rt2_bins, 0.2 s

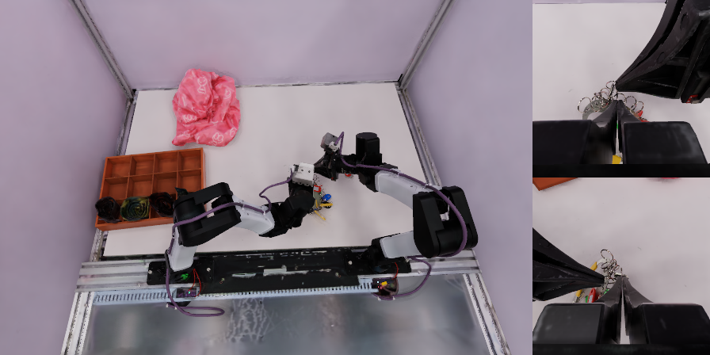R 293 -124 105, 32 88 -35, 94 -35 -1, 3. L 263 -104 102, 92 -36 -15, -34 -93 15, 2. Camera -177 47 947, 47 -2 -89, -5 -100 0

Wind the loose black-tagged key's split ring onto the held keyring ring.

0 127 128 129 128 128 128 255 128 128 128 128 128 128 255
